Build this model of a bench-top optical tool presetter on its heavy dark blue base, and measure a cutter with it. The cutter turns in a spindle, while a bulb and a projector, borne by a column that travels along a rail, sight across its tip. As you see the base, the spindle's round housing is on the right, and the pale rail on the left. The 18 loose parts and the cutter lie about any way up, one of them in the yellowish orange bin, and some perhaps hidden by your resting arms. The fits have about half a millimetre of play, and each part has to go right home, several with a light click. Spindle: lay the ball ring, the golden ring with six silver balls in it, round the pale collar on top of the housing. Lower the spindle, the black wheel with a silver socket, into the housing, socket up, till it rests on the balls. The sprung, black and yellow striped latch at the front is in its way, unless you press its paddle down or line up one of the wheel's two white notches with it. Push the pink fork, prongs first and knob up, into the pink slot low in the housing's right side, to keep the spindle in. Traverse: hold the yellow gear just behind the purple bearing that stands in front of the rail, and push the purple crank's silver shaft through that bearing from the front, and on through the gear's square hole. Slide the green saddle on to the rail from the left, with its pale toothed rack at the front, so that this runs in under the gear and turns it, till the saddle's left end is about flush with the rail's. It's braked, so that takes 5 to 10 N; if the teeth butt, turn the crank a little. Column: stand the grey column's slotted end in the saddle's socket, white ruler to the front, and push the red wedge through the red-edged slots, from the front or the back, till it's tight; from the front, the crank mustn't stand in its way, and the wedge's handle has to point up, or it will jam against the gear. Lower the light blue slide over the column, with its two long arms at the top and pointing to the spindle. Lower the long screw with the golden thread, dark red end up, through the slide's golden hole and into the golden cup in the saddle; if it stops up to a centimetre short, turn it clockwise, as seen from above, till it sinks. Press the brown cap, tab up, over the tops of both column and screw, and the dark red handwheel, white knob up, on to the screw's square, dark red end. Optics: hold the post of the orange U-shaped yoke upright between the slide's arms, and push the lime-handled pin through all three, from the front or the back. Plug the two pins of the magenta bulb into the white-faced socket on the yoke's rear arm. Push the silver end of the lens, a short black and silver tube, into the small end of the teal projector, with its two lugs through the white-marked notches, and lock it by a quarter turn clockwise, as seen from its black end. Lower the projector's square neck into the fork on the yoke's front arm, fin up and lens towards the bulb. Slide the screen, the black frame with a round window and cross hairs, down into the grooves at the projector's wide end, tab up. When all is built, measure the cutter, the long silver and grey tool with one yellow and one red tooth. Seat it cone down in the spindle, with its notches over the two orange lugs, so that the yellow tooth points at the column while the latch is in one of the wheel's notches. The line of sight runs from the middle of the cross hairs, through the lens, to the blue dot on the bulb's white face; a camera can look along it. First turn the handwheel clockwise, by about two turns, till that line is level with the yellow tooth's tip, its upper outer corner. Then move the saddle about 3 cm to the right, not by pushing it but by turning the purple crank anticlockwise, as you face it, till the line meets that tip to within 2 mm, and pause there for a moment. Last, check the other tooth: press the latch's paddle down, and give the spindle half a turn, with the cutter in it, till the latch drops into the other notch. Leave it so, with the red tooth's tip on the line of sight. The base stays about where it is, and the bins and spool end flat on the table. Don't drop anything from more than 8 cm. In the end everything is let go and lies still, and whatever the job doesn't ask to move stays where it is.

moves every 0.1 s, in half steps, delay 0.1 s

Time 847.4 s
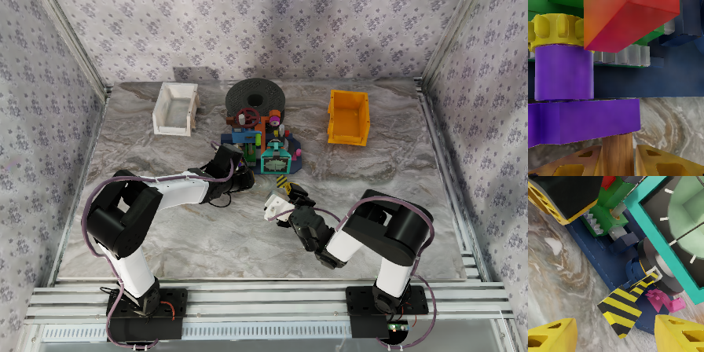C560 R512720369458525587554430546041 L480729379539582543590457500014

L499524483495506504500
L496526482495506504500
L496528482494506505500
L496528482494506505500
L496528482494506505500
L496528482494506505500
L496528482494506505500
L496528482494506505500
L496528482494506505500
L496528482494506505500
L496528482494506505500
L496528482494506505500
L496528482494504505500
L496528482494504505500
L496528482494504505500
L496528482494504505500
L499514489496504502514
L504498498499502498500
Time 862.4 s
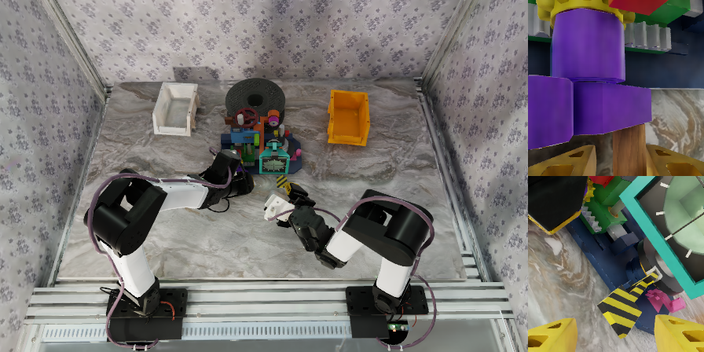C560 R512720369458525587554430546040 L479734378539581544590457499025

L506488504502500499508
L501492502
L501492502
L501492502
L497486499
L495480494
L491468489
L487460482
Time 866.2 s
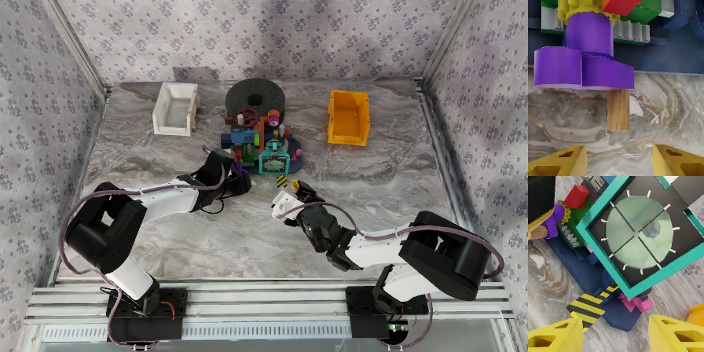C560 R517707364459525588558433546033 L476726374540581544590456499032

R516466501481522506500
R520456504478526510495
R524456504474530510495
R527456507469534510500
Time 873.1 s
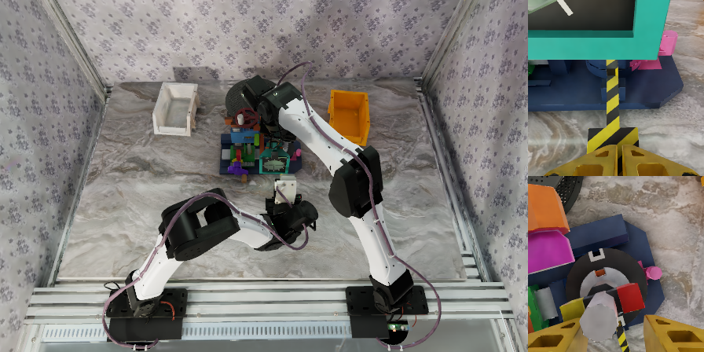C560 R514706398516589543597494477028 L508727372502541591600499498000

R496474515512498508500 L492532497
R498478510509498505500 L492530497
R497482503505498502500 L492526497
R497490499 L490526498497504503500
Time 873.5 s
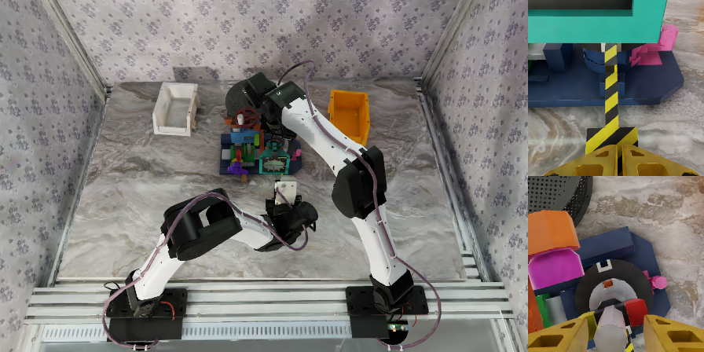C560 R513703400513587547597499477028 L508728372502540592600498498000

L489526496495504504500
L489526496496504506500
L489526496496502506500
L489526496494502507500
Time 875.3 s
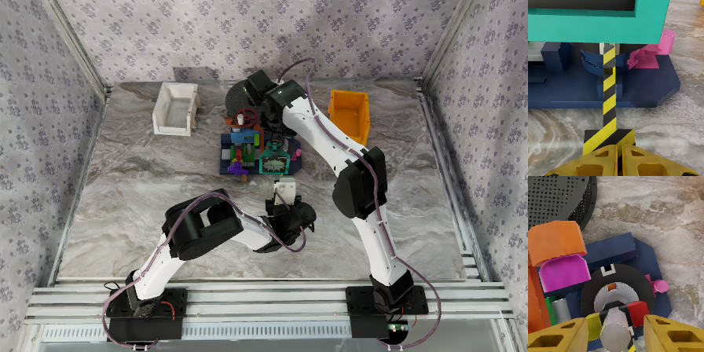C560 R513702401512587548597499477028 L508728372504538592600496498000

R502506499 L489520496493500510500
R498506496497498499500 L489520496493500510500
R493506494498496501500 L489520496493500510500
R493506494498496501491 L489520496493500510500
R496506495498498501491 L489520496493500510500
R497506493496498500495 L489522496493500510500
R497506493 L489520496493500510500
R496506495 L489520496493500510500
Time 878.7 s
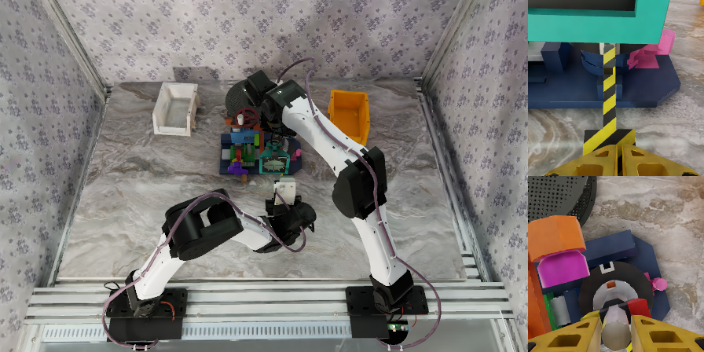C560 R513702400512587548598498480015 L508728372504538592600496498000

R502512499498468501500 L489520496493500510500
R502512499496458502500 L489520496493500510500
R503512501496454502500 L489520496493500510500
R503512501495452502500 L489520496493500510500
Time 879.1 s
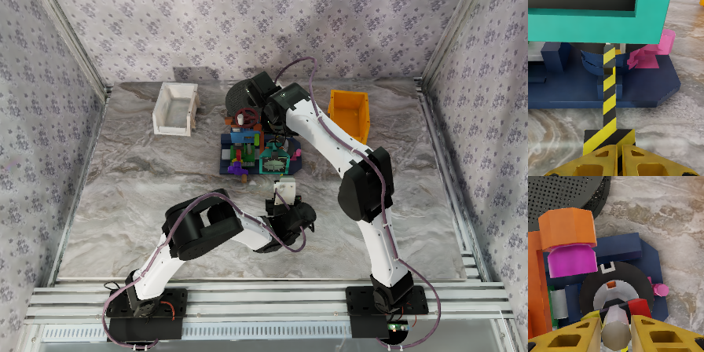C560 R513702401504586550600497496015 L508728372504538592600496498000

R503512501496452502500 L489520496493500510500
R502512499496450502500 L489520496493500510500
R502512499496450502500 L489520496493500510500
R502512499496450502500 L489520496493500510500
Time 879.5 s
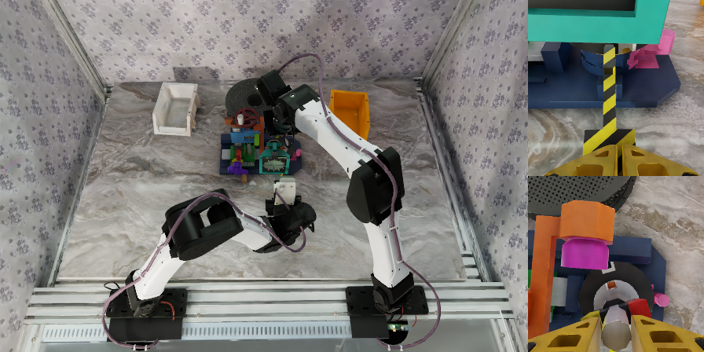C560 R513702402493587549598497518015 L508728372504538592600496498000

R502512499496450502500 L488520497493500510500
R503512497498450501500 L489520496493500510500
R503514497498450501500 L489520496493500510500
R503514497498450501500 L489520496493500510500
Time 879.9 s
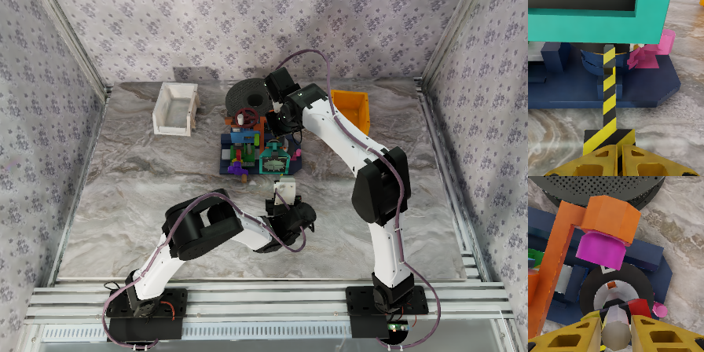C560 R513702403483587546592497540015 L508728372504538592600496498000

R505514496496450502500 L489520496493500510500
R505514496496450502500 L489520496493500510500
R505514496497450503500 L489520496493500510500
R504514494498450501500 L489520496493500510500
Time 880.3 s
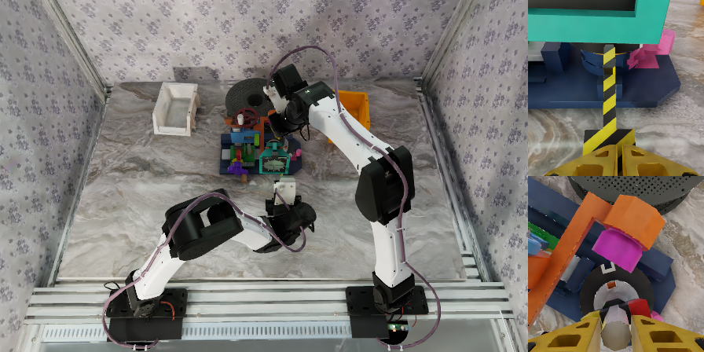C560 R512702404473587540580497560015 L508728372504538592600496498000

R504514494498450501500 L489520496493500510500
R505514496496450502500 L489520496493500510500
R505514496496450502500 L489520496493500510500
R505514496495450502500 L489520496493500510500
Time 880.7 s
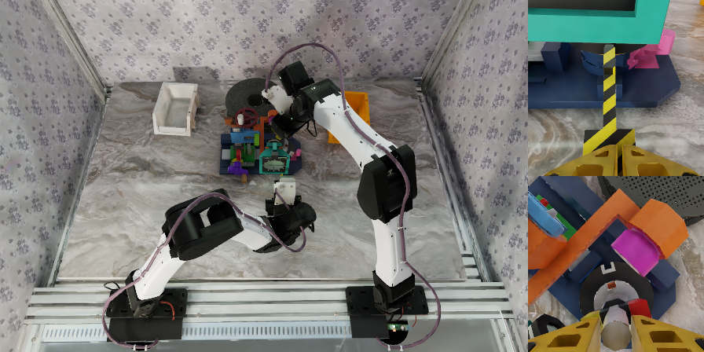C560 R512702405464587533564497577015 L508728372504538592600496498000

R505514496496450502500 L489520496493500510500
R505514496496450500500 L489520496493500510500
R505514496496450502500 L489520496493500510500
R505514496496452502500 L489520496493500510500
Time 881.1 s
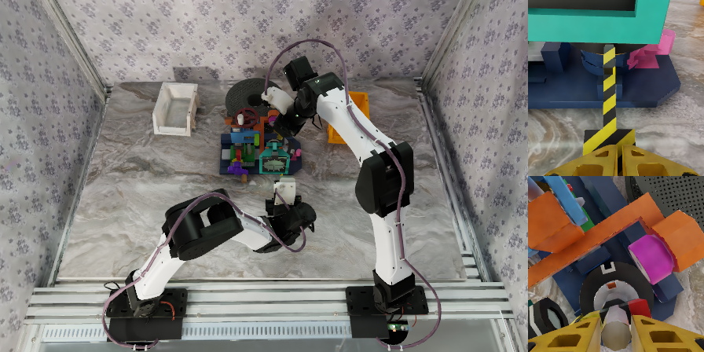C560 R511702405458588524544497590015 L508728372504538592600496498000

R506514495496452502500 L489520496493500510500
R506514495496452502500 L489520496493500510500
R506514495496450502500 L489520496493500510500
R506514495496464502500 L489520496493500510500
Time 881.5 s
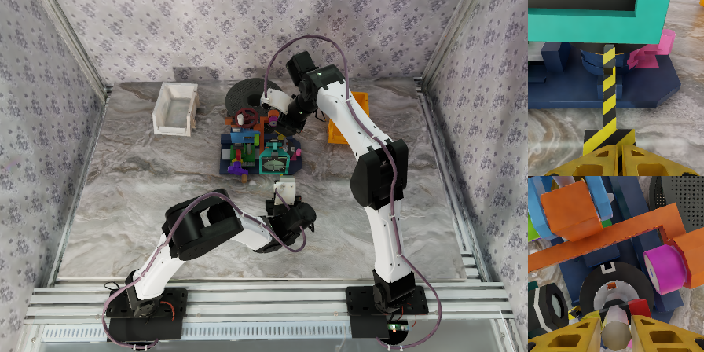C560 R510702406454588513523497597015 L508728372504538592600496498000

R506514495495476502500 L489520496493500510500
R507514497495488502500 L489520496493500510500
R508512499495494504500 L489520496493500510500
R508514499495496504500 L489520496493500510500
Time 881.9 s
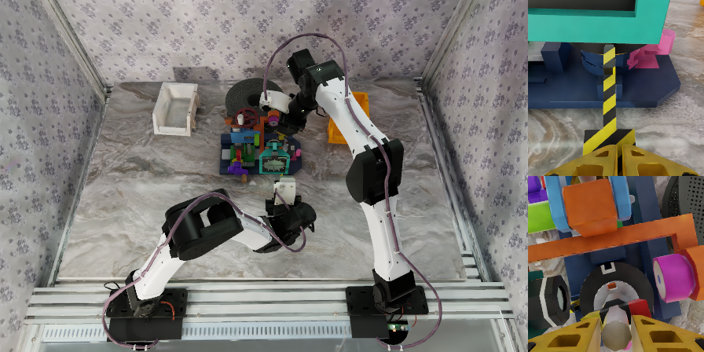C560 R510702406453588510514497599015 L508728372504538592600496498000

R508514499495498504500 L489522496493500510500
R508514499495500502500 L489520496493500510500
R505512498 L489520496493500510500
R503512497 L489520496493500510500
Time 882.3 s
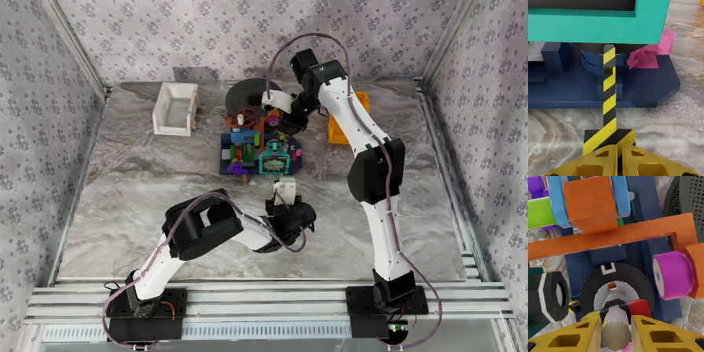C560 R510702406451587508513498599015 L508728372504538592600496498000

R503512497 L489520496493500510500
R503512497 L489520496493500510500
R503512497 L489520496493500510500
R503512497 L489520496493500510500
R503512497 L489520496493500510500
R503512497 L489520496493500510500
R503512497 L489520496493500510500
R503512497 L489520496493500510500
R502506499499500498490 L489520496493500510500
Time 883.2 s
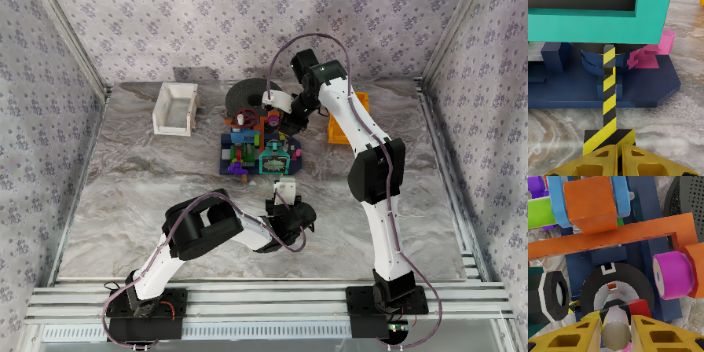C560 R510702406450586508513498599015 L508728372504538592600496498000

R498500501500500500490 L489520496493500510500
R498500501500500500515 L489520496493500510500
R500500500500500500515 L489520496493500510500
R500500500500500500512 L489520496493500510500
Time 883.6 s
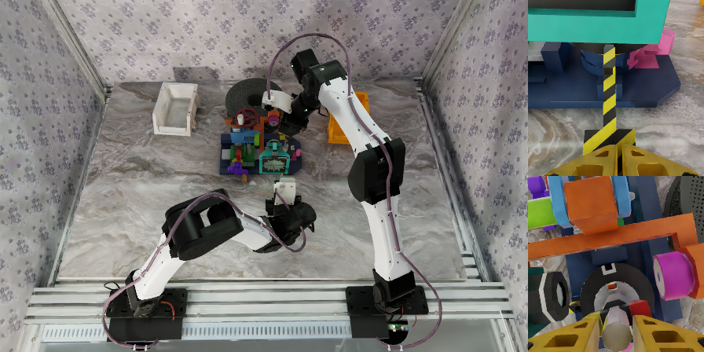C560 R510703405450586507513499599028 L508728372504538592600496498000

R501494502 L489520496493500510500
R500488504 L489520496493500510500
R501488506 L489520496493500510500
R501486506505516496500 L489520496493500510500
R499482507504532494500 L489520496493500510500
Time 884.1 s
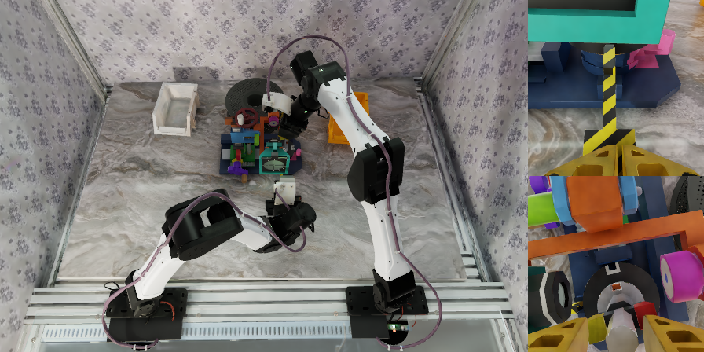C560 R510704405450587506513500599028 L508728372504538592600496498000

R499480507504546494500 L489520496493500510500
R499464512510554498500 L489520496493500510500
R503460516513558499500 L489520496493500510500
R504460518513560500500 L489520496493500510500
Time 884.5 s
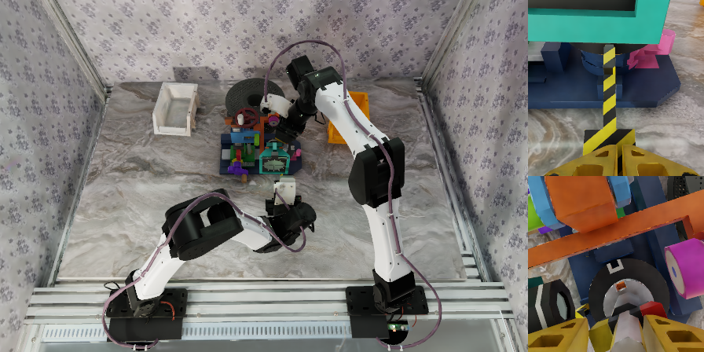C560 R510706403455589512531503595028 L508728372504538592600496498000

R502460519513562500500 L489520496493500510500
R502460519513562500500 L489520496493500510500
R499460518514564502500 L489520496493500510500
R499460516515562504500 L489520496493500510500
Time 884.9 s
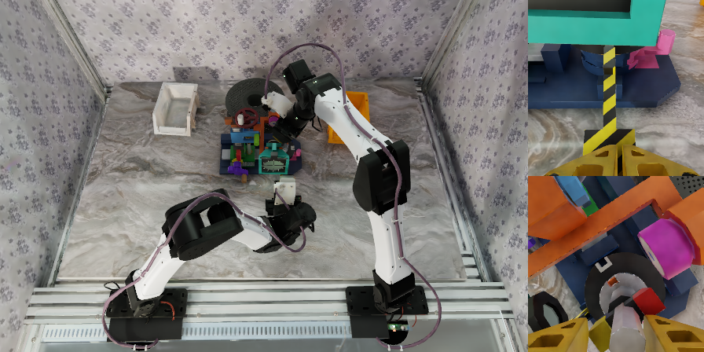C560 R512706403463590523555501584028 L508728372504538592600496498000

R498460514513562505500 L489520496493500510500
R496460515513562505500 L489520496493500510500
R498460514513564505500 L489520496493500510500
R497458512514564507500 L489520496493500510500
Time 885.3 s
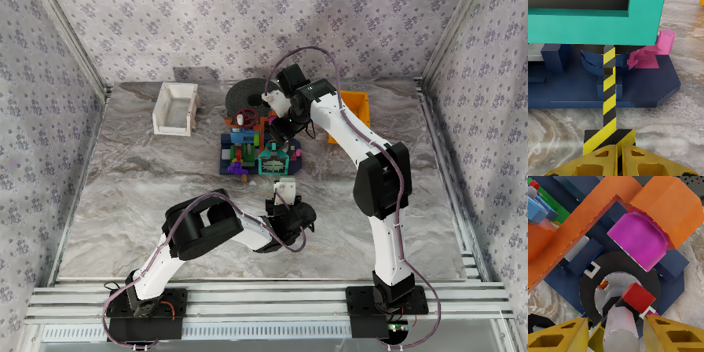C560 R513706403473591532575499566028 L508728372504538592600496498000

R495458513516562506500 L489520496493500510500
R492460512517562508500 L489520496493500510500
R490460511517562508500 L489520496493500510500
R487462510516562510500 L489520496493500510500
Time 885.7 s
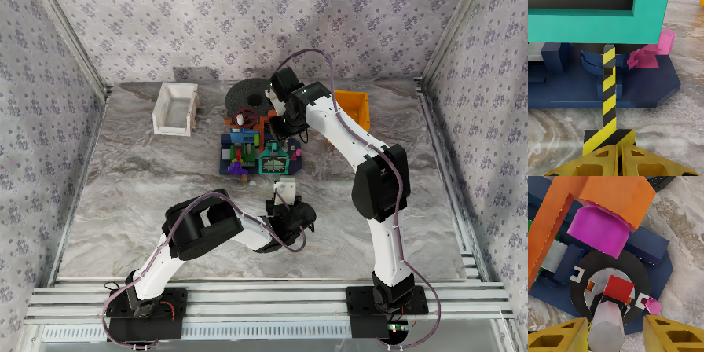C560 R515705402486591540590495544028 L508728372504538592600496498000

R483462510516560510500 L489520496493500510500
R480464514516560510500 L489520496493500510500
R479470516516560510500 L489520496493500510500
R494484516513564505500 L489520496493500510500
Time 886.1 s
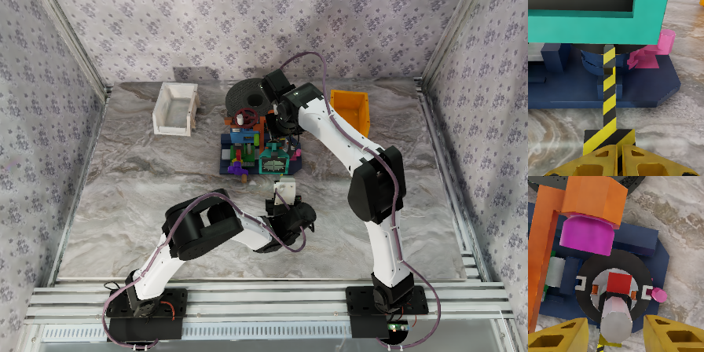C560 R511703400492589544598498521028 L508728372504538592600496498000

R516490515511566499500 L489520496493500510500
R519490513510566498500 L489520496493500510500
R516484510510550498500 L489520496493500510500
R518480510512536497500 L489520496493500510500
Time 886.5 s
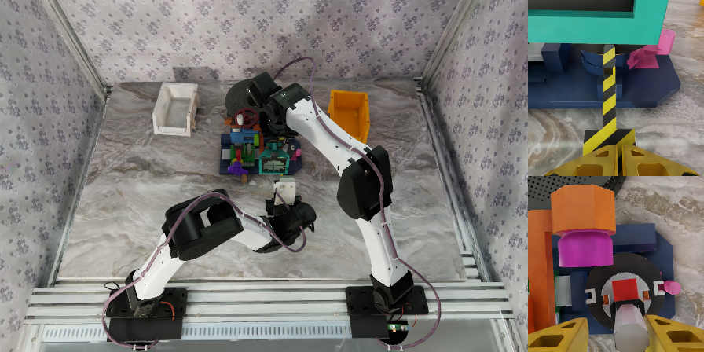C560 R511705400504589545600498496028 L508728372504538592600496498000

R517478508512524497500 L489520496493500510500
R516476510512516497500 L489520496493500510500
R514476511511512495500 L489520496493500510500
R514476511513512494500 L489520496493500510500
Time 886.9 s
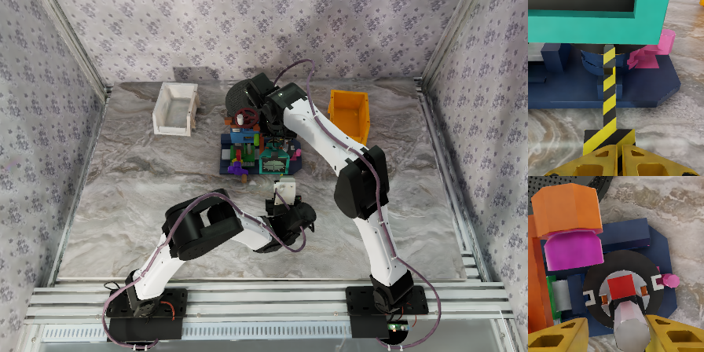C560 R511705400506589545599499489028 L508728372504538592600496498000

R512478512511510495500 L489520496493500510500
R510486508509506496500 L489520496493500510500
R507488506505504498500 L489520496493500510500
R504492505 L489520496493500510500
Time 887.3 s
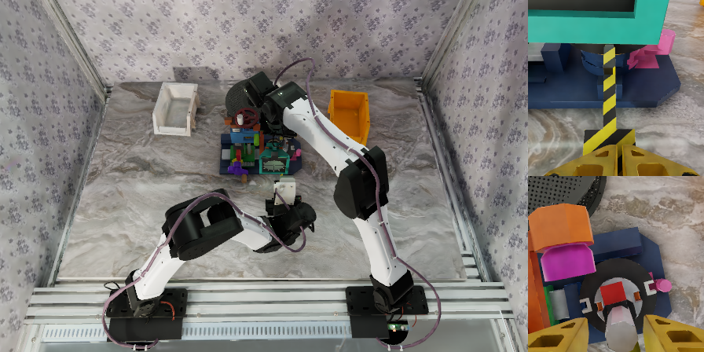C560 R512703400510587548599497486028 L508728372504538592600496498000

R501494502 L489520496493500510500
R500496500 L489520496493500510500
L489520496493500510500
L489520496493500510500
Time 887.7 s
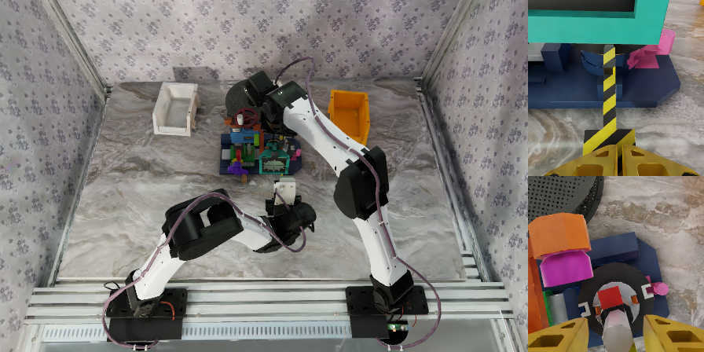C560 R513703401510587548599497485028 L508728372504538592600496498000

R502500499499500503500 L489520496493500510500
R502500499500500504500 L488522497493500510500
R502498499500500504491 L489520496493500510500
R502500499500500504491 L489520496493500510500
R500494500501500506494 L489520496493500510500
R500494500501500506500 L489520496493500510500
R501492502501500506500 L489522496493500510500
